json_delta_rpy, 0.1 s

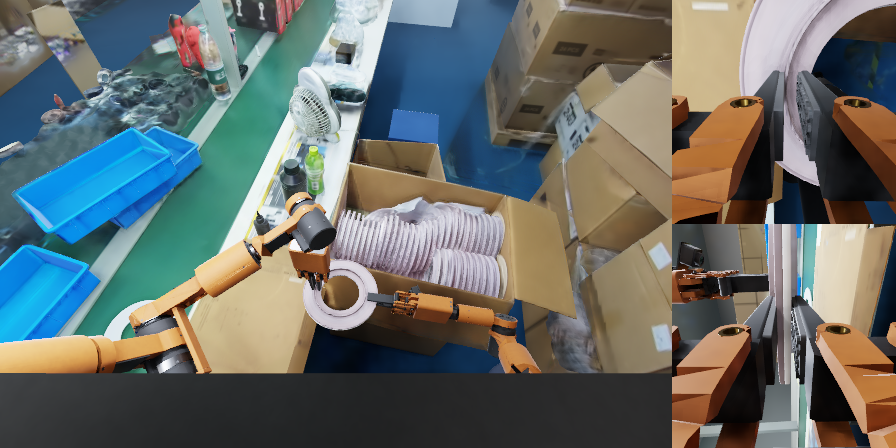R 392 -100 138, 19 98 -5, -1 -5 -100, 8. L 426 49 151, -1 -5 -100, -20 -98 5, 8. Base. Camera 59 0 924, 59 0 -81, 0 -100 0

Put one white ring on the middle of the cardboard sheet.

{"right": {"position": {"x": 0.0, "y": 0.4, "z": -0.5}, "rotation": {"roll": 0.0, "pitch": 0.4, "yaw": 0.0}, "grip": 0.08}, "left": {"position": {"x": 1.0, "y": 4.2, "z": 1.2}, "grip": 0.00}}
